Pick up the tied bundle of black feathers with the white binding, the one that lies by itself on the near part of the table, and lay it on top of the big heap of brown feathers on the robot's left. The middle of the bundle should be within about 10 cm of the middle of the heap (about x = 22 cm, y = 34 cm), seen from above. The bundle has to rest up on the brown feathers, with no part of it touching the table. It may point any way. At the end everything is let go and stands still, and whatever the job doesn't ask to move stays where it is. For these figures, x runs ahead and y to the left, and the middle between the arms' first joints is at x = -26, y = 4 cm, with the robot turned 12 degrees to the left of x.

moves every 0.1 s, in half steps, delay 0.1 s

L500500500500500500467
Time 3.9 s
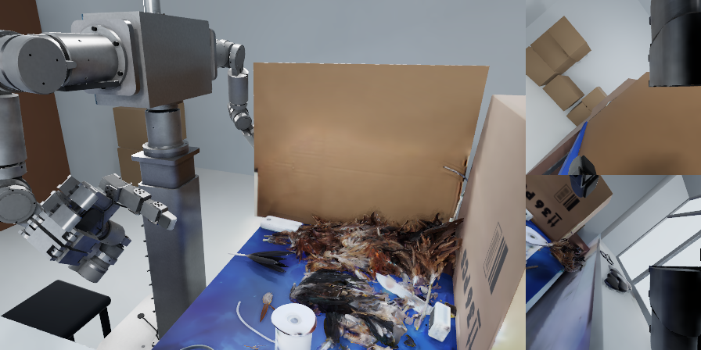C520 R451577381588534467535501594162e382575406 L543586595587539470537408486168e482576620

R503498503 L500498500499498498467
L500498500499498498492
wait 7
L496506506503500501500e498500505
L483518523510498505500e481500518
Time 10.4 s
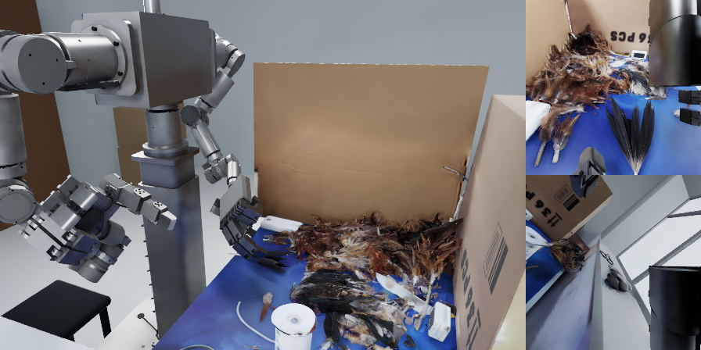C520 R451577381588534467535501594162e382575406 L500643494574566515544469416135e440565576

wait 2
L506506498e508504497
L520522491503498501500e529510492
L535540485e552514485
L542546482504496500500e567514480
L544546486506494500500e570510481
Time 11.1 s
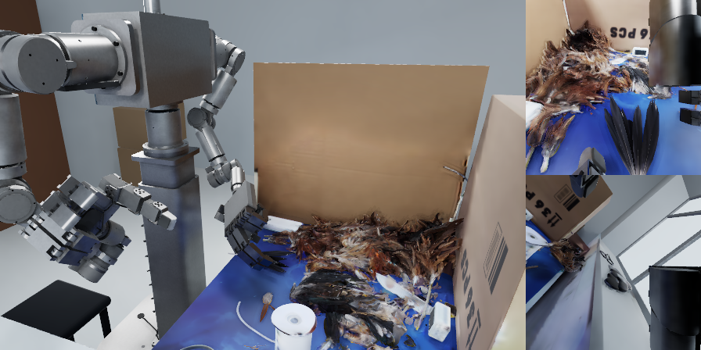C520 R451577381588534467535501594162e382575406 L506650491573566518546471416135e447567574

L536536489504496500500e561506482
L523522494e540502487
L510506498e516500496
hold
hold
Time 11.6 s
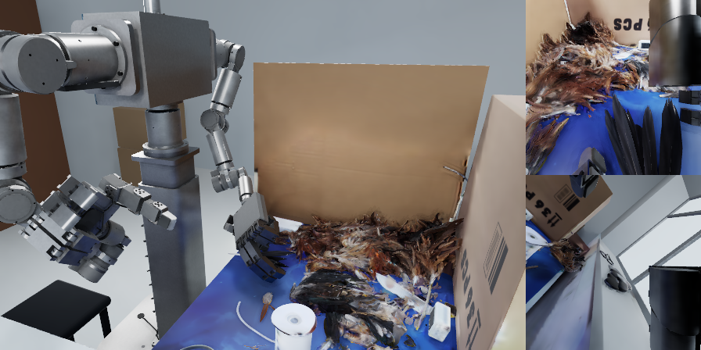C520 R451577381588534467535501594162e382575406 L511656490572566521548473417135e457568571

hold
hold
L500500500501500502460
L500502500501500502460
L500500500500500500466
L500500500500500500476
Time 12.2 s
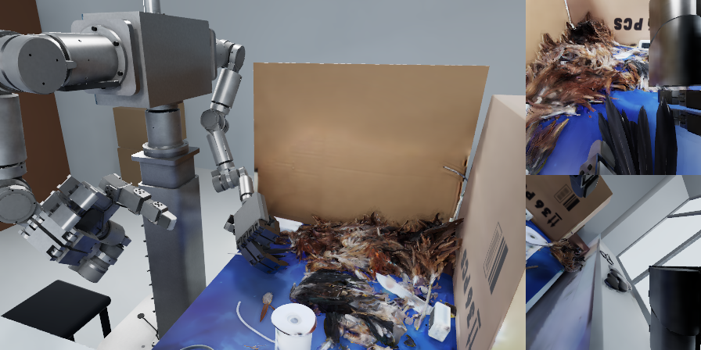C520 R451577381588534467535501594162e382575406 L511656490572566521548473417086e458568571

L500500500500500500489
L500500500500500500495
hold
hold
L500500500500500500506
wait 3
L502496499e496500501
L506484498e489500504
L510468498497500499500e477500508
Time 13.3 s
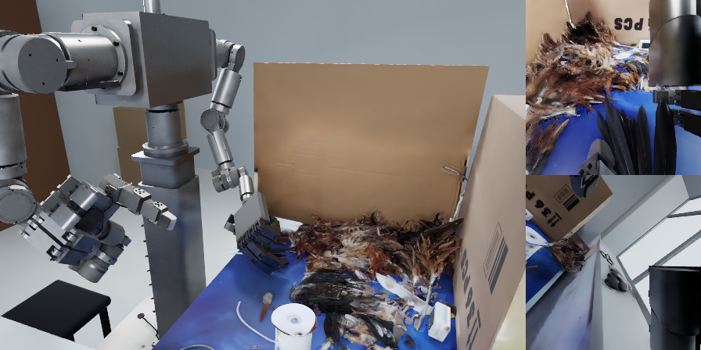C520 R451577381588534467535501594162e382575406 L513654490572566521548473417077e456568571

L513454501e470500511
L515444505499500496500e464498513
L514438508e462498514
L510438509499498496500e464496513
L506444511e468496512
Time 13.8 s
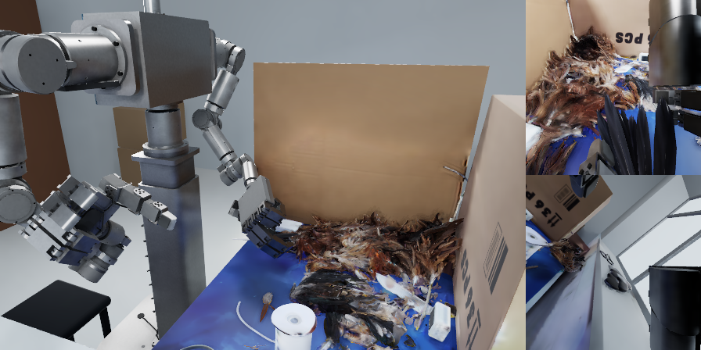C520 R451577381588534467535501594162e382575406 L516639491573565520549471418077e449568574

L503456509e476496511
L502472506e485498506
L501490502e492498503
hold
hold
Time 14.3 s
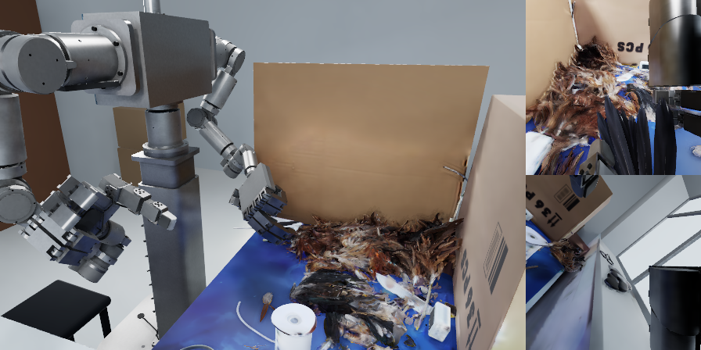C520 R451577381588534467535501594162e382575406 L517632492574564520549470418077e445567575

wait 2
L510498503499496498500e501498497
L538490505497488497500e508500493
L569484509492480495500e519502489
L596480518491472493500e528502483
L611480529492464495500e535500479
L617484540492460496500e539498477
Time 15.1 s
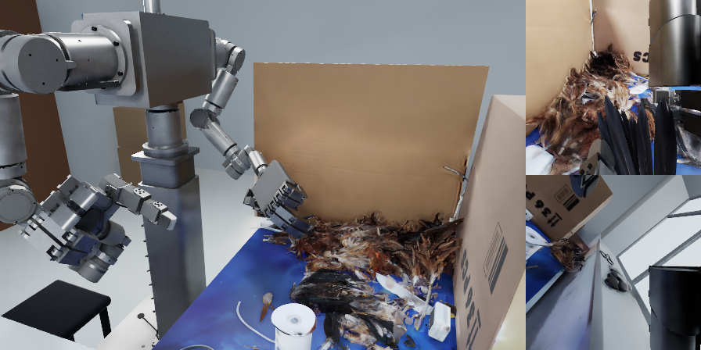C520 R451577381588534467535501594162e382575406 L536629497572562533563463432077e450567572

L611492547493460498500e542496476
L600498551494462502500e542494476
L583506551496464506500e539494477
L566512546498468507500e535492481
L545514537499476509500e530492483
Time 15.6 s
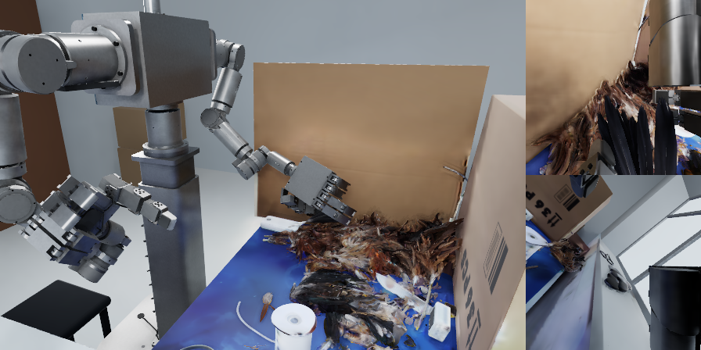C520 R451577381588534467535501594162e382575406 L562630511554565554584463460077e460566567

L529512526498484507500e521494488
L516508513500490504500e512496493
L506502504e505498496
hold
hold
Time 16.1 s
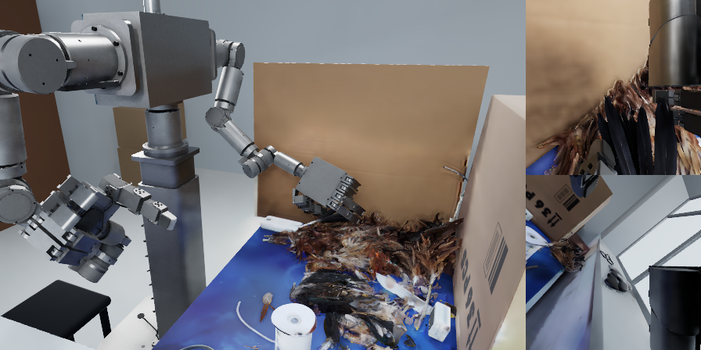C520 R451577381588534467535501594162e382575406 L566632515547567558588466468077e464565564

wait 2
L503508501e508498497
L511526507502500499500e524496491
L517542513503498501500e540492487
L519544512e548488485
L515534505500496500500e544488486
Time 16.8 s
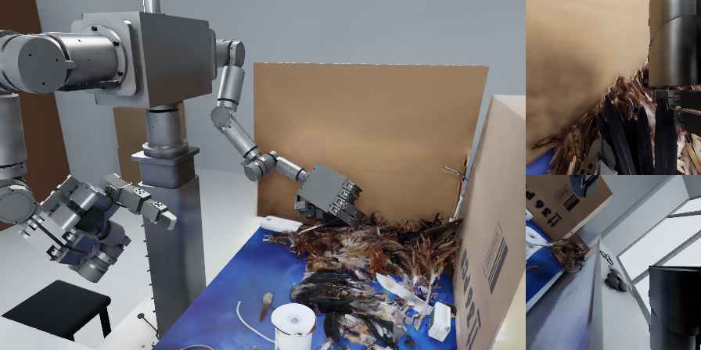C520 R451577381588534467535501594162e382575406 L569639517546566559589467468077e469563562

L507520502e529490492
L502506499e511496496
L501502502
hold
hold
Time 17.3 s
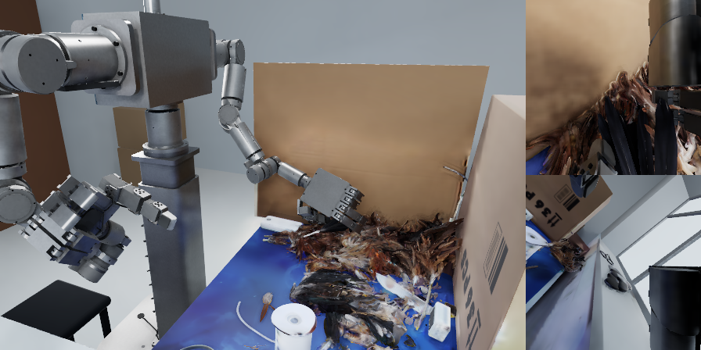C520 R451577381588534467535501594162e382575406 L570642518545566560589466469077e474562561

hold
L500500500498500501540
L500500500498500501540
L500500500500500500518
L500500500500500500505
hold
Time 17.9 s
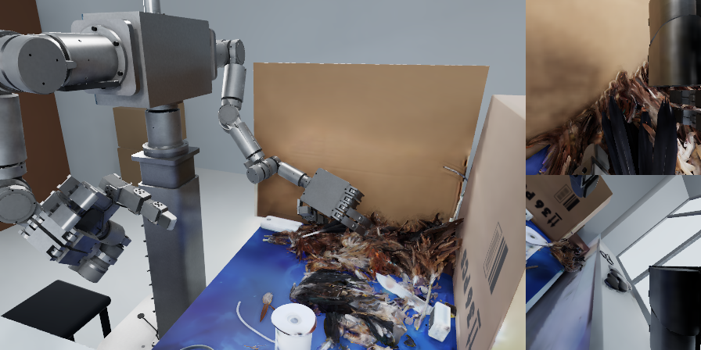C520 R451577381588534467535501594162e382575406 L570642517545567559589467470121e474562561

hold
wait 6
L499498498500502500500e496502501
L493488492500506500500e483506506
L484476487500510500500e466510511
L474466482500512500500e452512515
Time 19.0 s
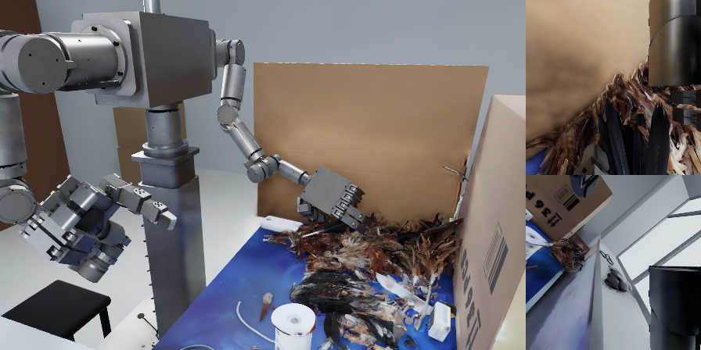C520 R451577381588534467535501594162e382575406 L569638515548567557588466466121e470563562

L465456479500512500500e445512518
L459446477500510500500e442510521
L456440480500506500500e442506521
L460440483497504499500e447504519
L467450486496502500500e461500515
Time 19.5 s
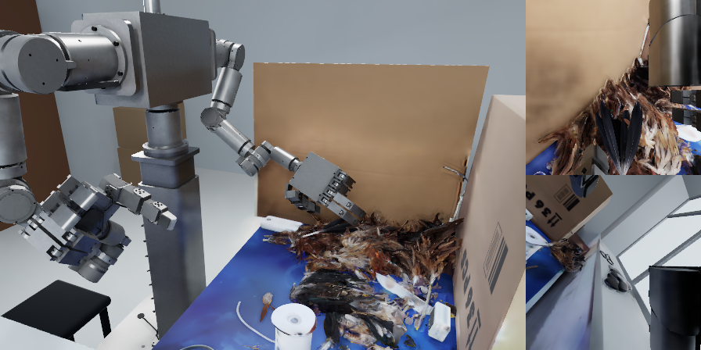C520 R451577381588534467535501594162e382575406 L559624509551568552585466461121e458565567

L478470493e476500509
L491488499e491500503
hold
hold
hold
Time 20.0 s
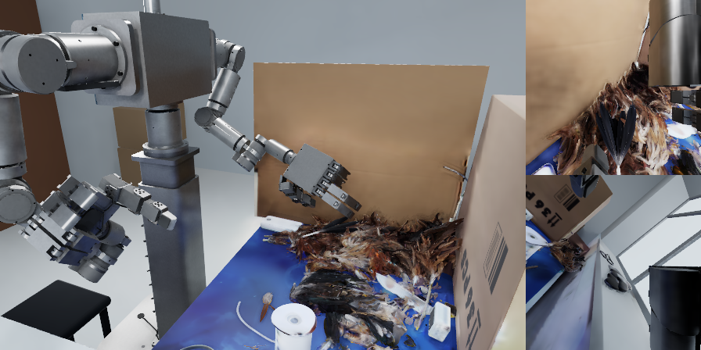C520 R451577381588534467535501594162e382575406 L556620509552569551585466460121e453565568

hold
hold
hold
hold
hold
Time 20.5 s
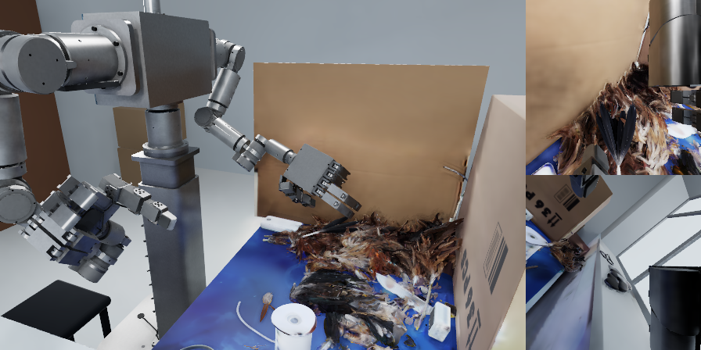C520 R451577381588534467535501594162e382575406 L556620509551569551585466461121e453565568

hold
hold
hold
hold
hold
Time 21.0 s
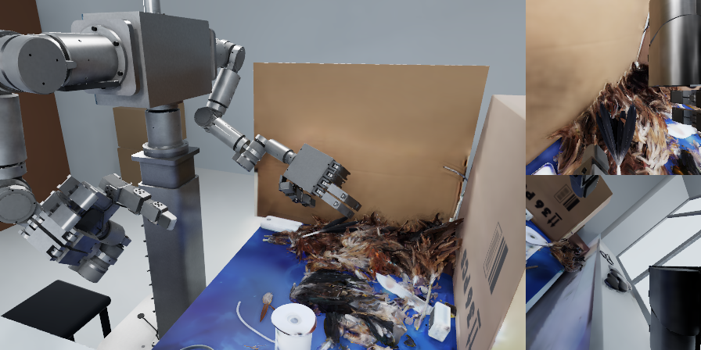C520 R451577381588534467535501594162e382575406 L556620509551569551585466461121e453565568

done
